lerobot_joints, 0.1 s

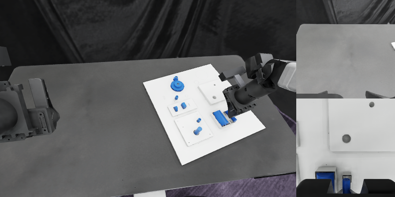R joints -15 111 79 -48 -5 -26, 343 -349 39, 18 4 -98, 20 -98 0, 12. L joints 0 71 71 -43 1 1, 330 246 232, 73 -1 -68, -3 -100 -1, 74. Camera 157 40 536, 53 -13 -84, -17 -98 4
{"right_j1.pos": -15.2, "right_j2.pos": 111.4, "right_j3.pos": 79.1, "right_j4.pos": -48.2, "right_j5.pos": -5.2, "right_j6.pos": -26.3, "right_grip.pos": 16, "left_j1.pos": -0.2, "left_j2.pos": 71.4, "left_j3.pos": 71.4, "left_j4.pos": -42.7, "left_j5.pos": 0.5, "left_j6.pos": 1.0, "left_grip.pos": 100}

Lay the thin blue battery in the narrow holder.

{"right_j1.pos": -15.3, "right_j2.pos": 111.8, "right_j3.pos": 79.0, "right_j4.pos": -47.9, "right_j5.pos": -5.2, "right_j6.pos": -26.3, "right_grip.pos": 0, "left_j1.pos": -0.2, "left_j2.pos": 71.4, "left_j3.pos": 71.4, "left_j4.pos": -42.7, "left_j5.pos": 0.5, "left_j6.pos": 1.0, "left_grip.pos": 100}
